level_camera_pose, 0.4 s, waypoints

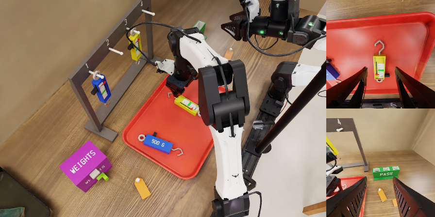R 224 550 672, -74 35 58, 61 -1 79, 55. L 64 717 509, -1 100 1, 59 0 81, 57. Camera 794, 0 86 51, 100 0 0
R556637418426535558561499579055 L516679377499600501559500581057

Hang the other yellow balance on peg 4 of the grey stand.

R556637418425534557560499580055 L516681376499600500560500580058
